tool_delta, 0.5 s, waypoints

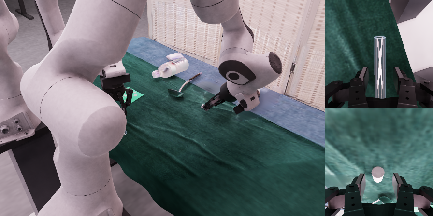R 187 603 887, -44 77 47, -74 -1 -67, 39. L -161 588 801, 10 97 -23, -91 -1 -42, 36. Camera 639, 0 57 82, 100 0 0

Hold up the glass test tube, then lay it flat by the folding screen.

R504498514501499500501 L495499524500500500500
